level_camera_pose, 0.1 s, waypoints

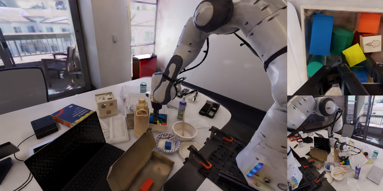R 95 607 757, 1 100 0, -13 0 -99, 36. Camera 662, 1 48 88, 100 -2 0
R524652439501600500487500401036

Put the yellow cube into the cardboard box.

R524652439500600501487501401000
